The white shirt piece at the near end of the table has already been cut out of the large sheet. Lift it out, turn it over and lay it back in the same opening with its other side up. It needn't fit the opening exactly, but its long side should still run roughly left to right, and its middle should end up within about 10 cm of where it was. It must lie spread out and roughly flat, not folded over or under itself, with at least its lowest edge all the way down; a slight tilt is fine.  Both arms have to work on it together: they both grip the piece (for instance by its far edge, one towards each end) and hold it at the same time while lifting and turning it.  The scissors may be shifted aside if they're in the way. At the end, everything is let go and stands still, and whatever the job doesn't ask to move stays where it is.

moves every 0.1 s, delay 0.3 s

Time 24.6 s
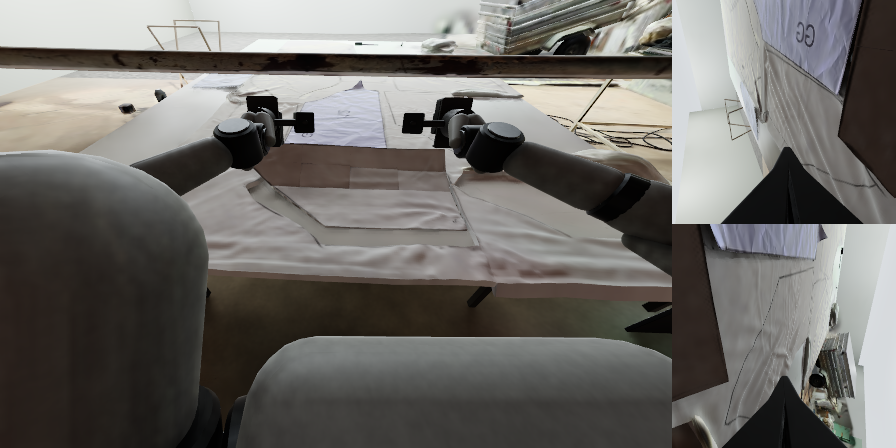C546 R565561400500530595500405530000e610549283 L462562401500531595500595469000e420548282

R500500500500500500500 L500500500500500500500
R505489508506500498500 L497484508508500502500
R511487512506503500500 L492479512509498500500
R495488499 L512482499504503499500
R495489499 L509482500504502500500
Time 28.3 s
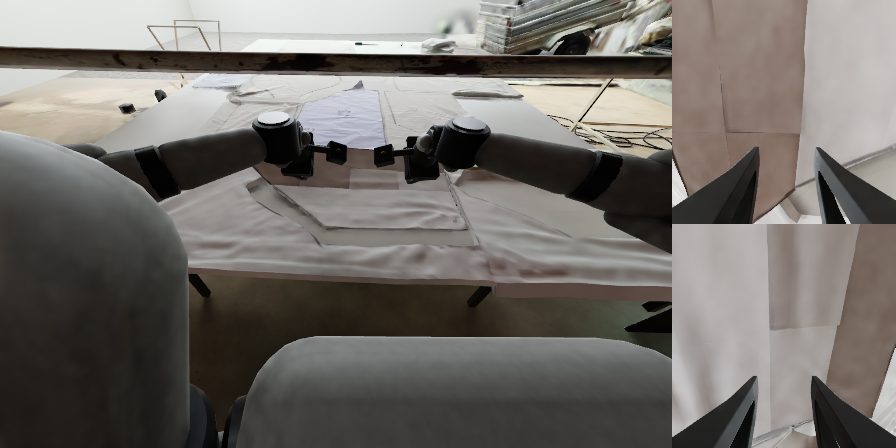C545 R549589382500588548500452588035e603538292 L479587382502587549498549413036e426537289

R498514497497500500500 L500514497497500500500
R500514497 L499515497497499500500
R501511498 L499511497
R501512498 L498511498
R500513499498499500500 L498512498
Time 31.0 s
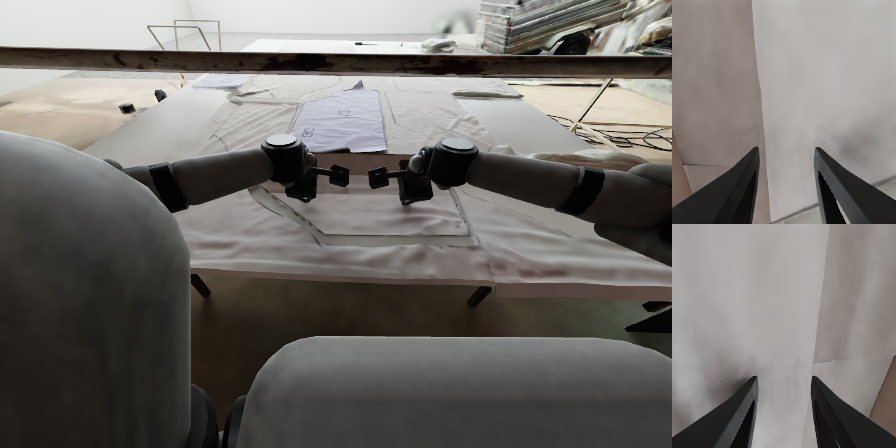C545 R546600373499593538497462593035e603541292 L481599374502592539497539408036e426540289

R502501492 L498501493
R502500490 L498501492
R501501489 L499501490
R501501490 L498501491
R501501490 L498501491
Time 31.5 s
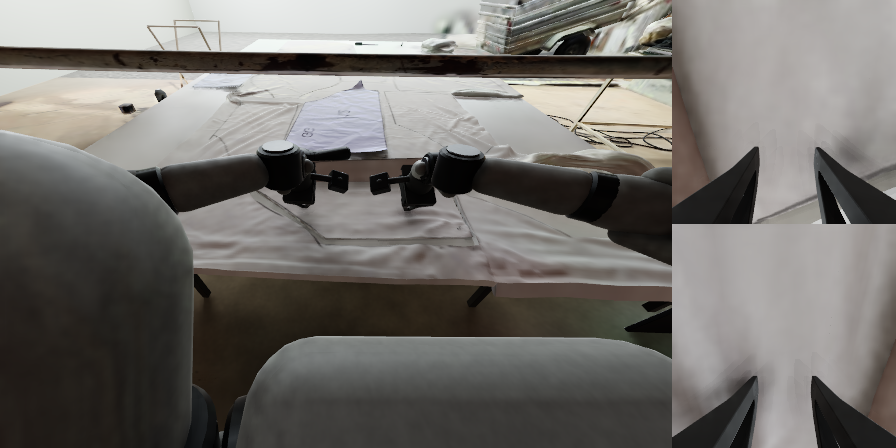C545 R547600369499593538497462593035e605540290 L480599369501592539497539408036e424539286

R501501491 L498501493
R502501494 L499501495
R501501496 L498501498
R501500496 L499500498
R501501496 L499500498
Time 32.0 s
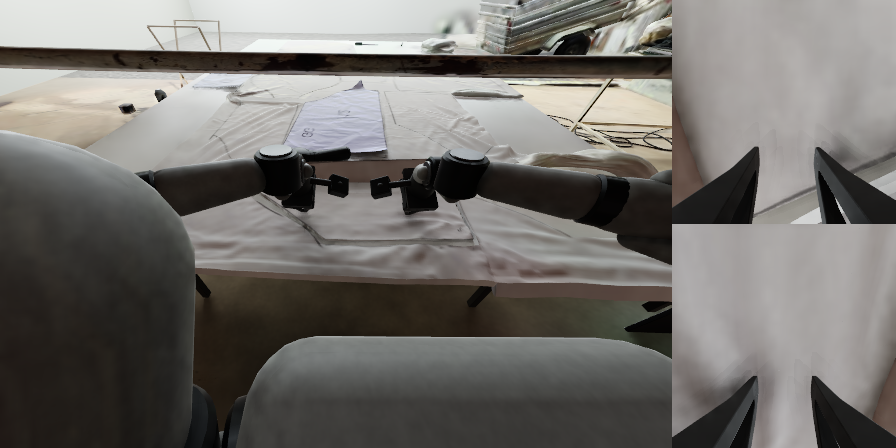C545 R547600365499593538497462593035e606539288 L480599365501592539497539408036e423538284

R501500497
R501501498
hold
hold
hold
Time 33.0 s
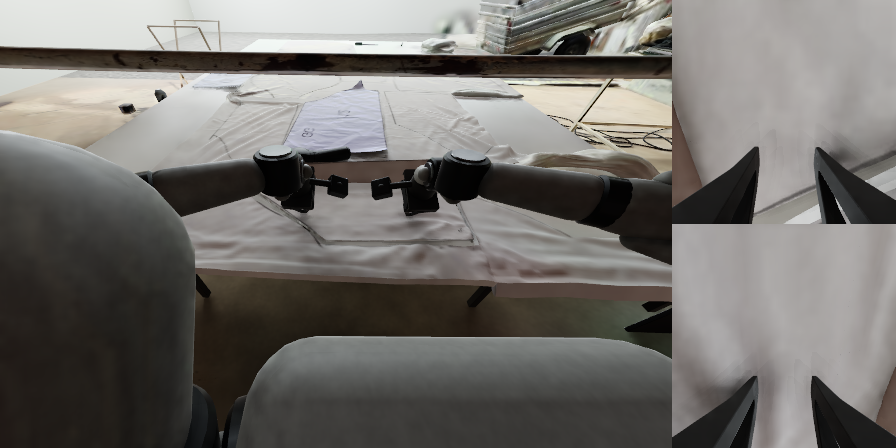C545 R547601364499593537498463593035e607539288 L480599365501592539497539408036e423538284

hold
hold
R500500496 L500499496
R500499492 L499499492
R500500491 L499499491
R500500496 L499500496
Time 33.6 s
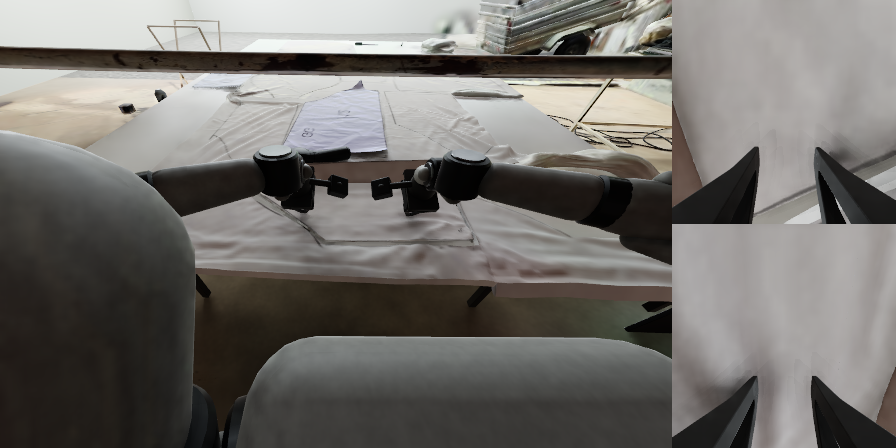C545 R547601364499593537498463593035e607539288 L480599365501592539498539408036e423538284

R500500496 L499501496
R500500494 L500501494
R500500493 L500501492
R500500494 L499500493
R500499497 L499500496e500493499
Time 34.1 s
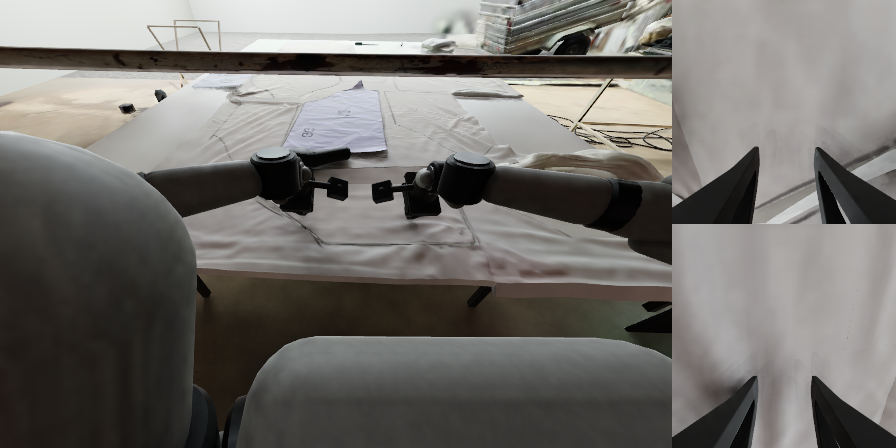C545 R547600361499593537498463593035e608539287 L480599362501592539497539408036e422537283

Le501494500
L499499502
L498497505
L499498504
L499498502
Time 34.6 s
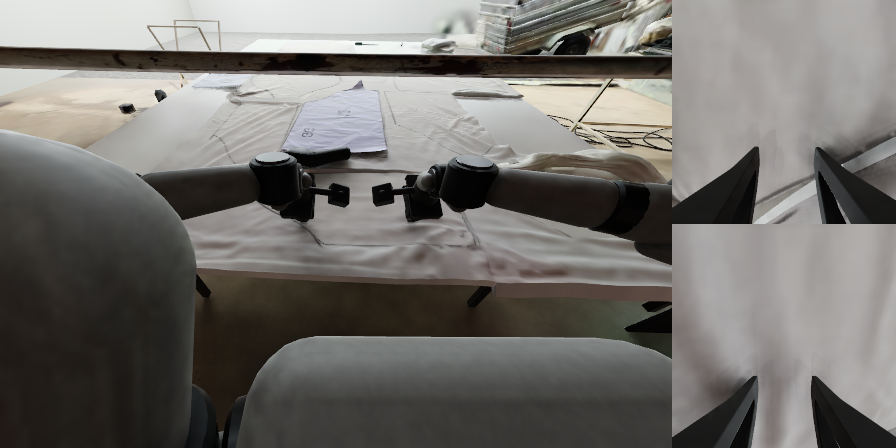C545 R547601359499593537498463593035e609538286 L481600358502593537497537407036e421535281

L499499502
hold
hold
hold
hold
R502487511498500500500 L499487511498500500500
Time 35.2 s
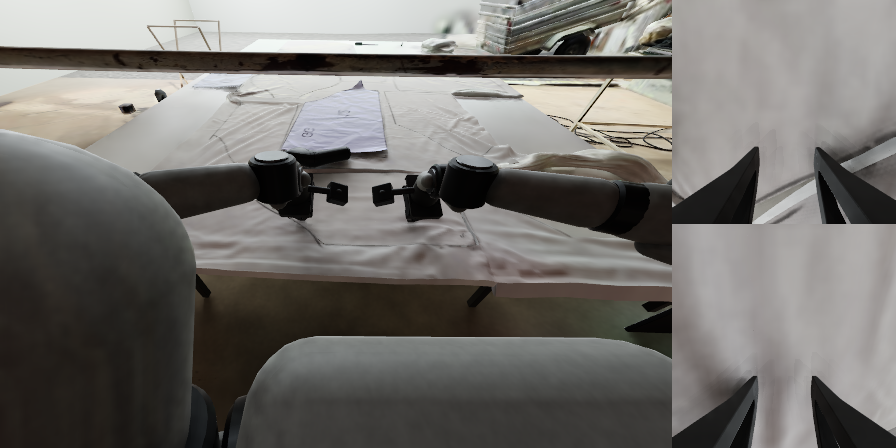C545 R547601359499593537498463593035e609538286 L480600359501593538498538407036e421535282

R503475522497500500500 L498475522497500500500
R508477535497500500500 L495478531497500500500
R507488537497499500500 L495493530496501499500
R509499532496500500500 L493504527494500499500
R509499531496500501500 L493504527494500500500
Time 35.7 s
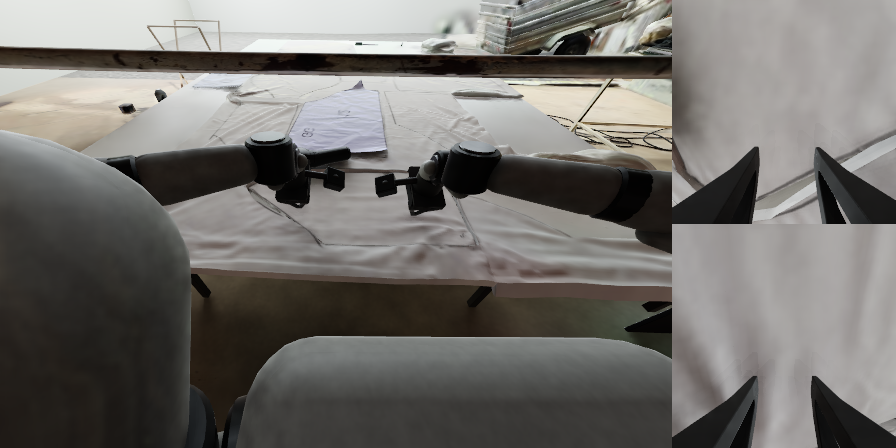C545 R549596364500594534499466594035e607536287 L478593366500593537498537407036e422533284

R509496534 L493502529496500500500
R510496533498499500500 L493500529497500499500
R510498532497499500500 L492500529497501499500
R510496534 L492501529497501500500
R510495531499500500500 L493501526497500500500
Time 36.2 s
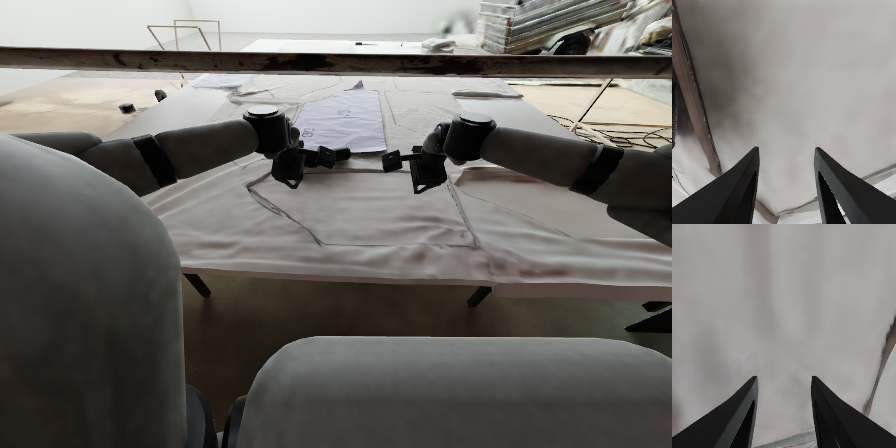C545 R555595381500596529500471596035e602537293 L472592382501595532498532405036e428534291

R504496519 L499500515
R503497515498499500500 L500500512
R504496516 L498501513497501500500
R506496517 L496501513
R504496513 L499501509
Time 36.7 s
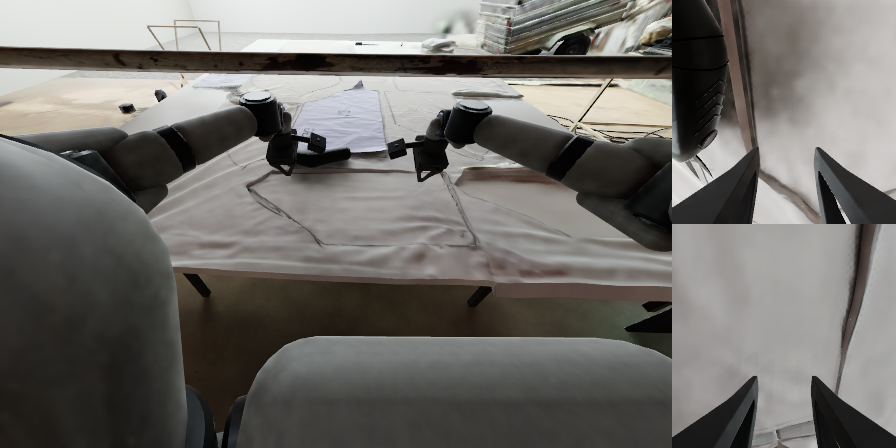C545 R560595394499597526500474597035e596538299 L467592395501596529498529404036e434536297

R502497510 L501501507
R502497509 L500501506
R502497508 L500501505
R502496507499499500500 L501501505
R503496507 L501501505
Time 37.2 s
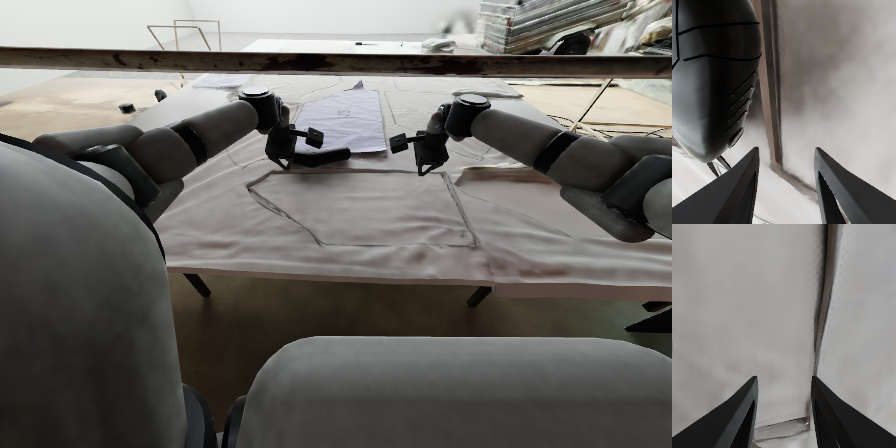C545 R562595400499597526500474597035e592539302 L465592401501596528498528404036e439537300

R503496507 L501501503
R501497504
R499497502 L502501499
R500497501 L501501499
R501497501 L501501498
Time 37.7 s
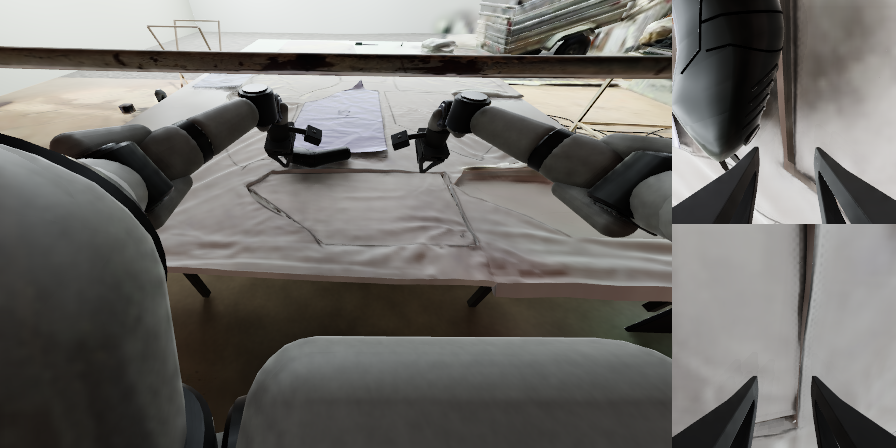C545 R563595403499597525500475597035e590539304 L464592405501596528498528404036e441538302

R501497501 L502501498
R501497501 L502501498
R500498500 L502501499
hold
hold
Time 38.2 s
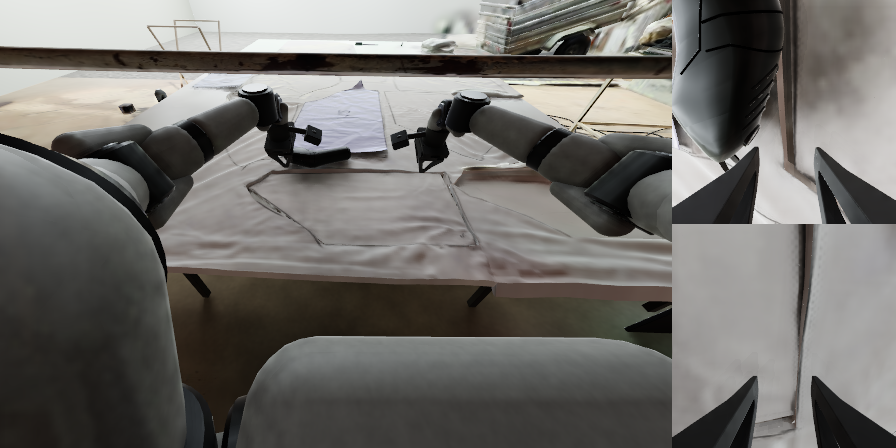C545 R563594404499597525499475597035e589539304 L464592405501596527498527404036e441538302

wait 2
R501507504 L496509499497499500500
R502514508502500500500 L492518499496498500500
R502519510503501500500 L491521499496498500500
R501521508503501500500 L494520499496499500500
R501516505 L496517499497499500500
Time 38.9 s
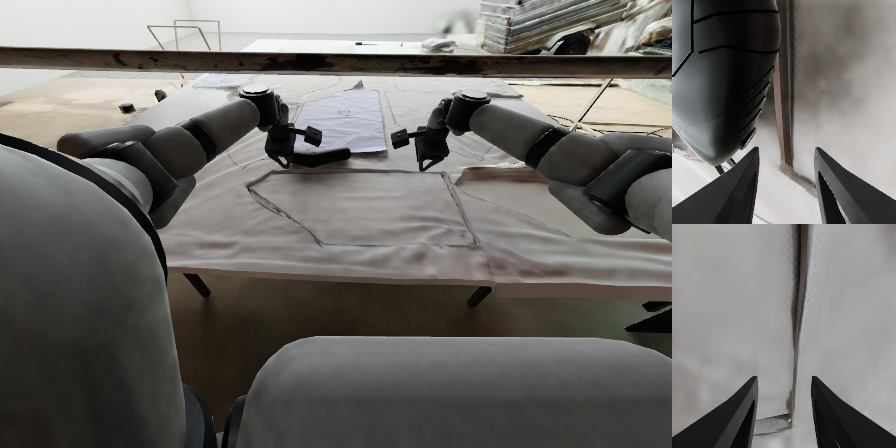C545 R564594405500597525499475597035e588539304 L463593404500597525499525403036e442538303

R500512503 L499513499
R500511503 L501511500
R500511501 L501509500
R500508498 L500506500
R500507495 L500505501
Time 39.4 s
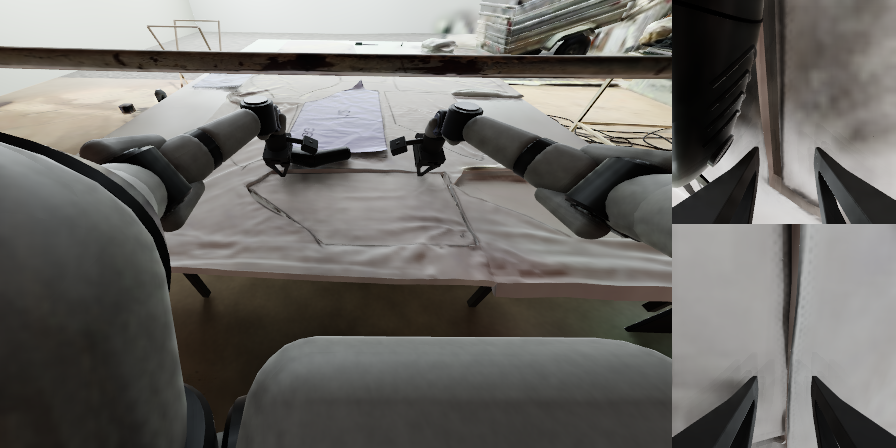C545 R564600408500596528499472596035e586542306 L460600404499598521501521402036e445540304

R499507493499500500500 L500506501
R500507492 L500507500
R500508492494501501500 L500506500
R500509493491501501500 L500506500
R502509494492501500500 L500506500
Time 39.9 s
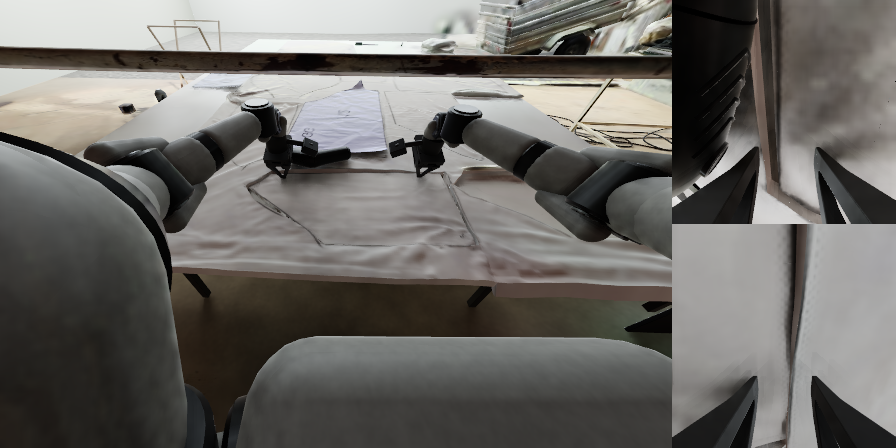C545 R564601407501596529498471596035e587543305 L460602404499598521501521402036e445541304

R501509495496501500500 L500506500
R500509495 L500506499
R501509495 L500505499
R501509496 L500504499
R501510495 L500504499
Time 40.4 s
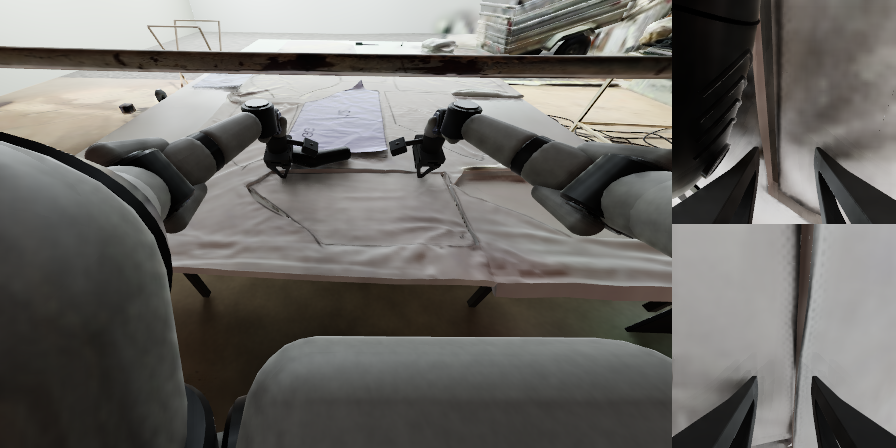C545 R564601406500597523499477597036e585542306 L460602405499598521501521402036e445541304

R501509496 L500503499
R501509496 L500503499
R501508496 L500503499
R501508496 L500503499
R501508496 L500503499
R501508496 L500503499
R501508496 L500503499
R501508496 L500503499
R501508496 L500503499
R501508496 L500503499
R501508496 L500503499
R501511495498500500465 L500505498499500500464
R501514494498500500465 L500508498499500500464
R501516492498500500479 L499510497499500500479
R499511494499500500493 L499510495498500500493
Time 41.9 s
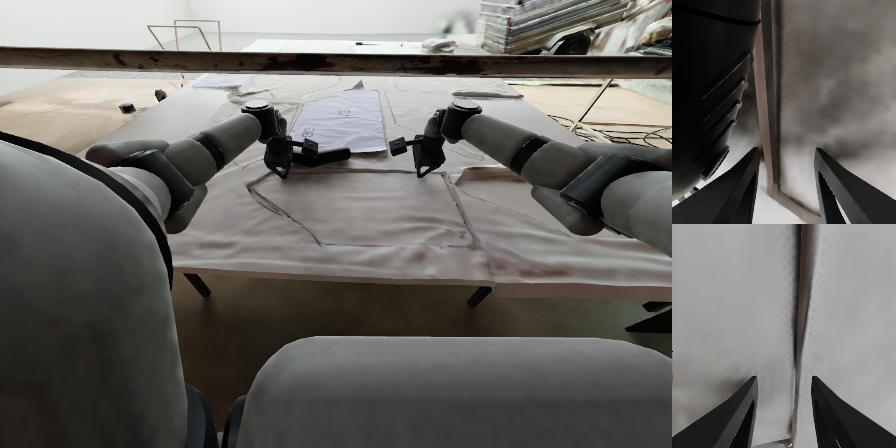C545 R564601406500597523499477597029e585542306 L460602405500598522501522402029e445541304

R499510495499500500493 L499508495498500500493
R499509496499500500493 L500507495498500500493
R499508497 L501507495
R499508497 L501507496
R499508497 L501507496
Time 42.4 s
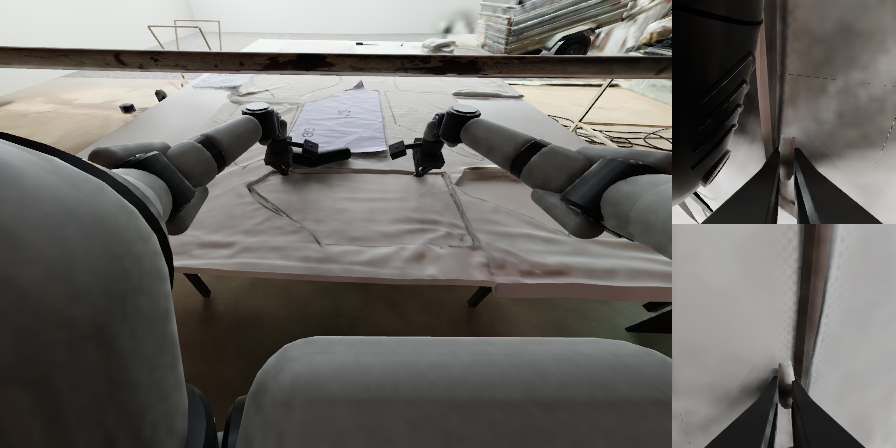C545 R564603405501598522499478598008e586543305 L461603405500597523501523403009e444542304

R499508497 L500506495
R499508497 L499507495
R499508497 L500507496
R499507497 L501507496
R499507497 L499506495
R499508497 L499507495
R499508497 L500507495
R499508497 L501507496
R500494496507500501493 L500493494506500500492
R500480495515500501493 L498479493514500500492
R500462492524500501493 L498461490523500499493
R501444495531500500493 L494444493530499500492
R500435500535499500493 L496437498533500500493
R502435507537500499493 L495437504535499501492
R503436508538500500493 L496438506537499500493
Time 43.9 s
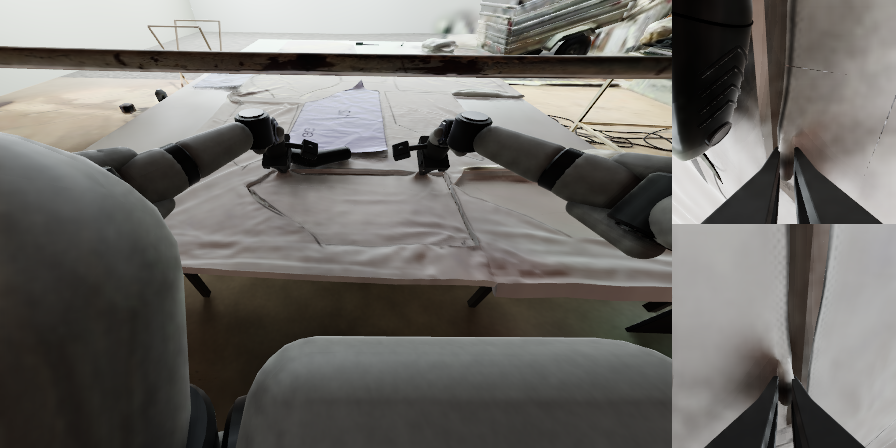C545 R565595402500590544500456590008e597543298 L461595402500589545500545411009e433542296

R501433509540500500493 L496434508538499500493
R500430498541500500493 L497432497539499500493
R500432486540500500493 L498434485539499500493
R500431511539500499493 L500434511538500501493
R501428542539501499493 L499435542536500501493
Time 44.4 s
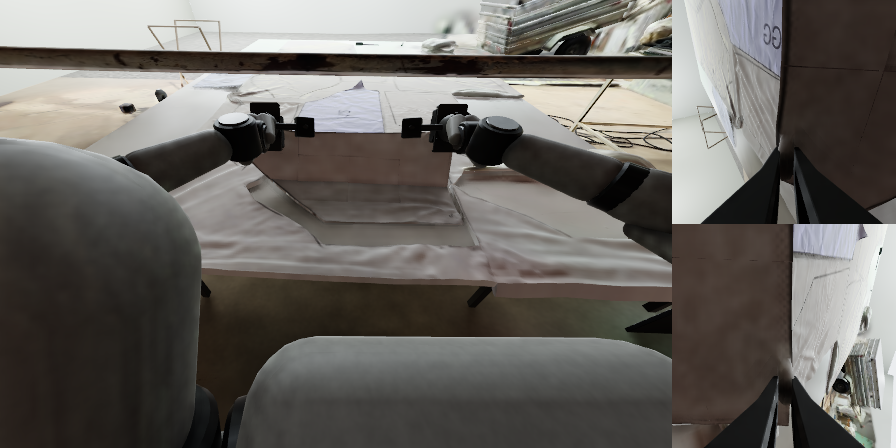C545 R564565404499545589500411545008e608543288 L460565404500544590501590456009e422541284

R500430538533500500493 L499437537531499499492
R499433518527500501493 L501438518526499499493
R500455461516500500493 L502460462514500500493
R499477413506501500493 L501482414504500500493e458489446
R500518399488500499493 L500521399486501502493e452468430
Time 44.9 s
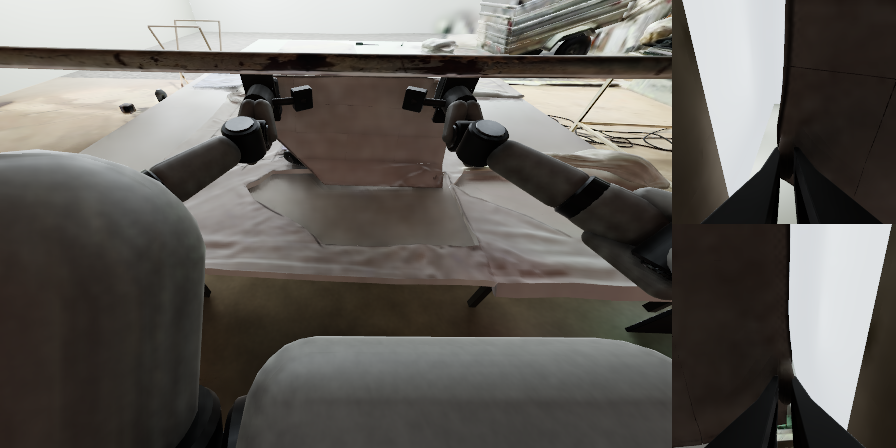C545 R564537413499488599500401488008e606551289 L460537413500485599500599515008e423548286

R505552411473500498493e532416441 L494560409469499502493
R507564430466501497493 L495571427462499503493
R511547443468503496493 L490547439466498504493e510414455
R501519458479500498494 L499522453475500503493e512447464
R497522464482499499494 L499523462479500502493
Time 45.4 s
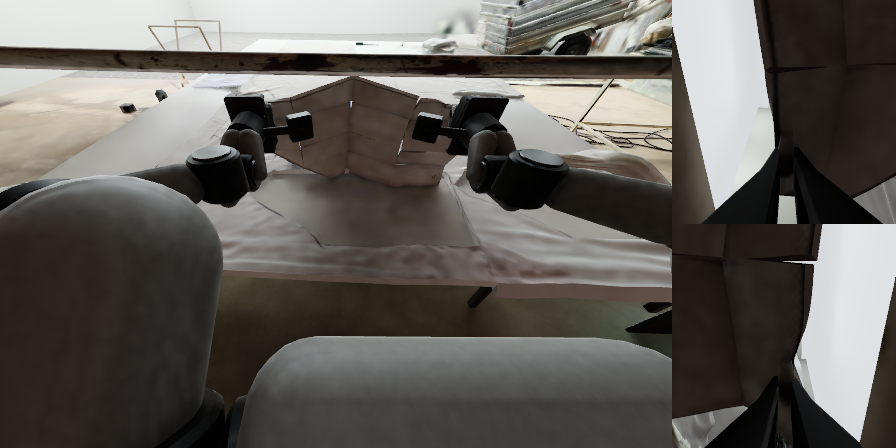C545 R563549375498510600502401510008e619535271 L462549375501507600503600493008e412534266

R497526463484499500495 L500525463484500501493
R496522462488498500500 L502526460486501500493
R497515470494499500500 L502522467490501500493
R500500500 L500500500500500500493
R500500500500500500500 L500500500500500500493
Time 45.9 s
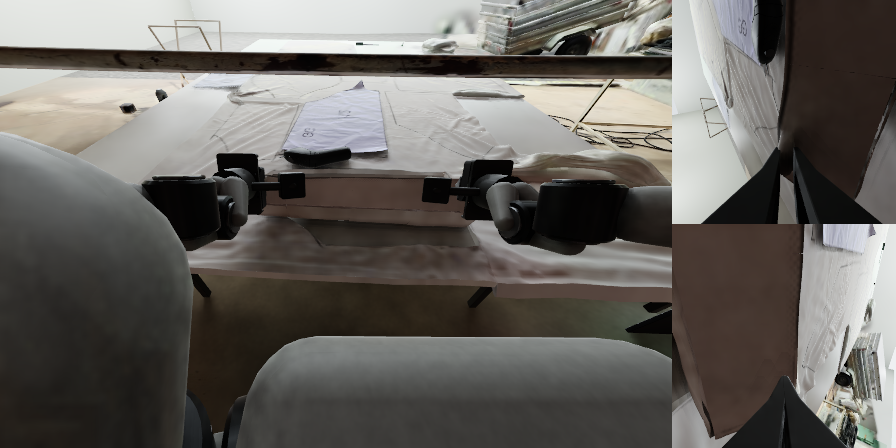C545 R565573350501553585500415553000e616513257 L460572350499551586501586449008e416511251

R499497499 L500499498
R497498496 L501500495
R498490504503499500500 L502494501
R498489505504499500500 L502493501
R498489505504499499500 L502493501
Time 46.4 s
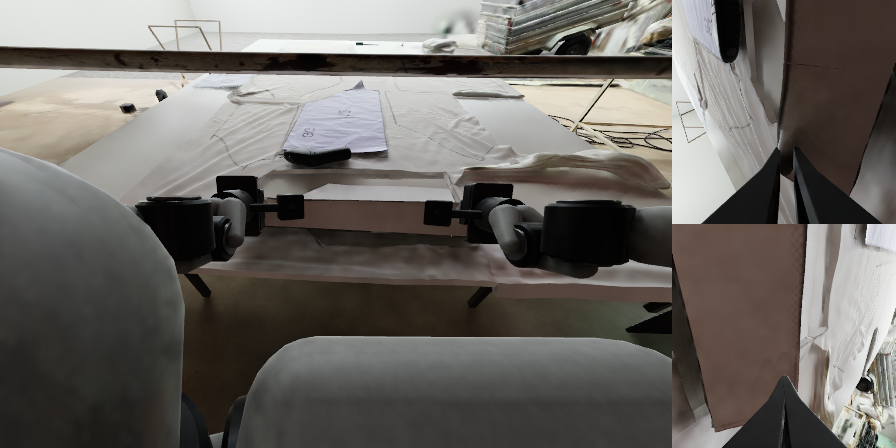C545 R565581343501560580501420560000e616511254 L460578345500557582501582443008e416510247

R497489505504499499500 L502493502
R497491503 L501496501
R499494502 L500496501
R500495502 L500498501
R500497502
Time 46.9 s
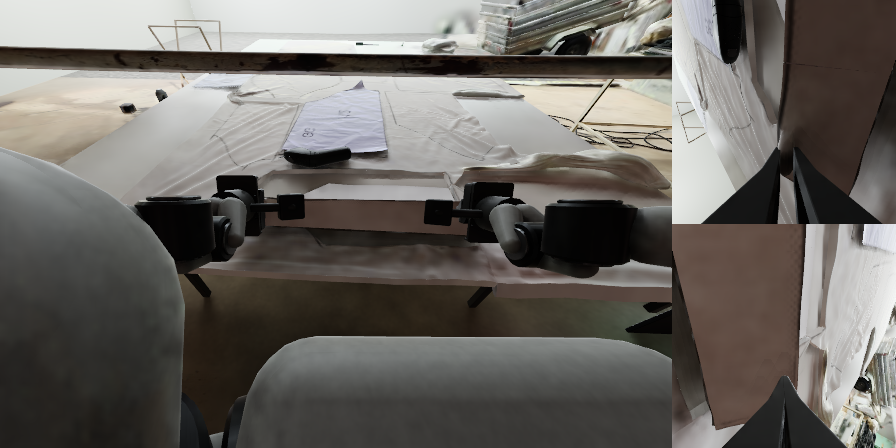C545 R565580343501560580501420560000e616511254 L460578345500557582501582443008e416509247

R500498501
hold
hold
hold
R498503486498500500500 L500504487499500500493
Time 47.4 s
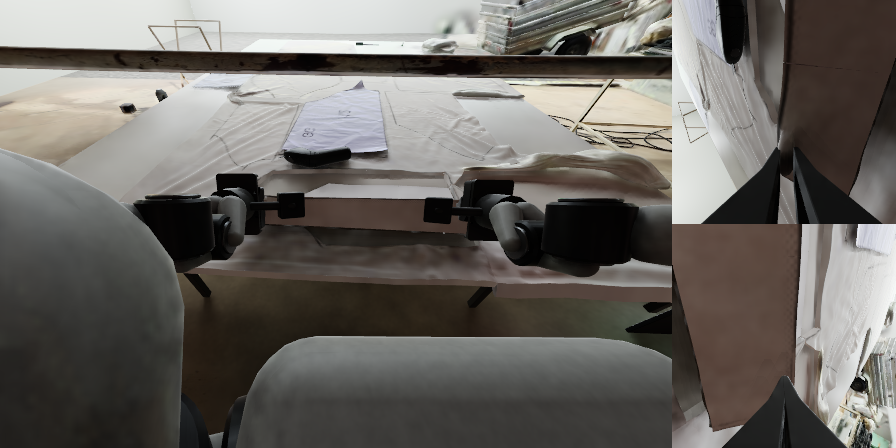C545 R565579344500558581500419558000e615511254 L460577345500556583501583444008e417509246

R497506472 L501508475497500500493
R497511466497500501500 L501514469496500500493
R499511470497500501500 L502510474499501501493
R498507483 L502505486
R499510487498500501500 L501508489499500500493
R498514486497499501500 L501512487498501500493
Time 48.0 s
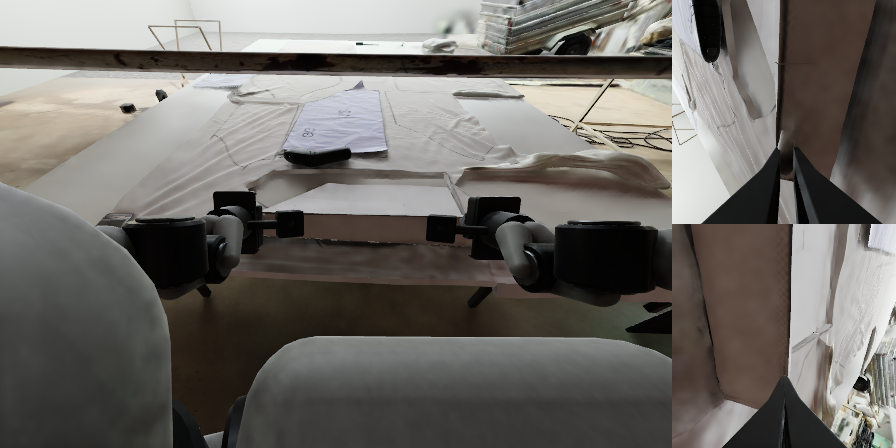C545 R564582334501560580500420560000e614508249 L460582335499561580500580439008e418508242

R498519482495499501500 L501517483497500499493
R498510490 L501509490
R499510493 L501510493498500500493
R499513494497500501500 L500512494
R500515493496500501500 L499513493497500500493e502498507
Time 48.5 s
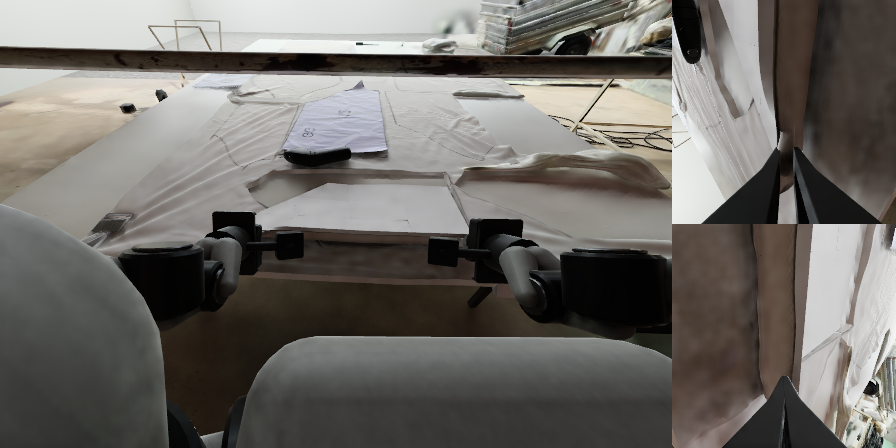C545 R564587327500563577500423563000e614508247 L461587329500563578499578437008e419507239

R500514494496500501500 L500513494e503498507
R502514494497501500500 L499505501
R501513495497500500500 L501504501501500500493
R501514494496500500500 L500508496498499500493
R503514494496501500500 L499509496
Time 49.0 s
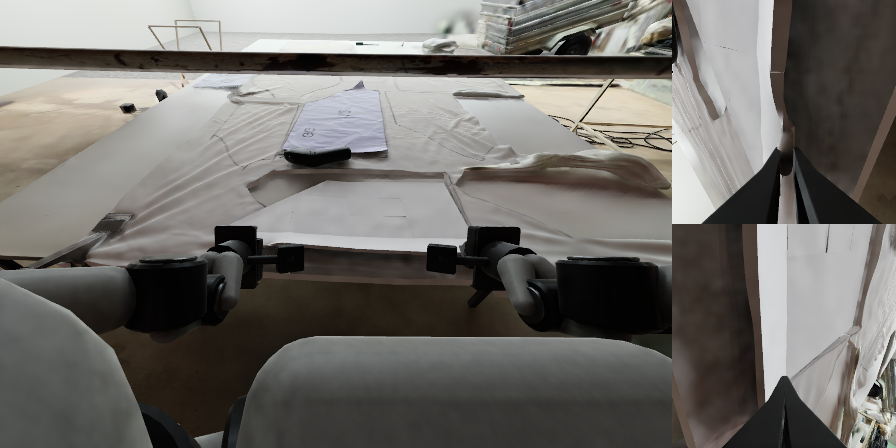C545 R564590325500564577500423564000e614508248 L461592326500566575500575434008e419507241

R502511494497501501500 L498506497
R503508496 L498504498
R503507497 L498503498
R503507497 L498503498
R503506497 L498502499
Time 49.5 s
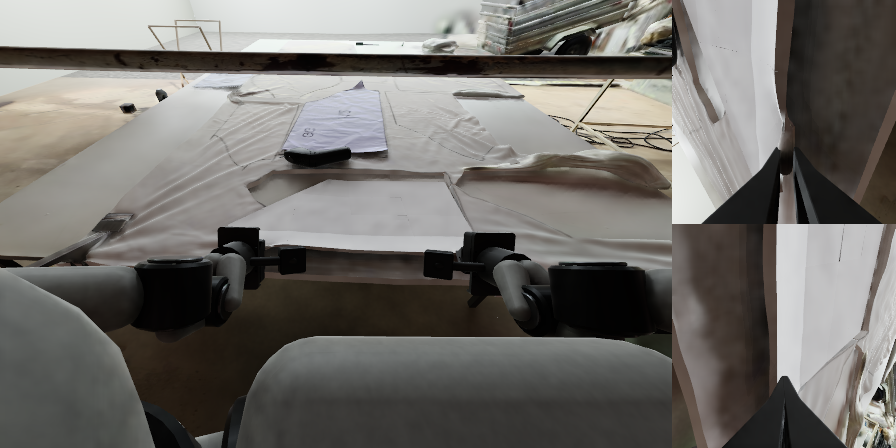C545 R563592324499565576500424565000e614510250 L461593326500566575499575434008e419508243

R503506497 L498503498
R502504498 L498503498
R501503498 L499502499
R501502499
hold
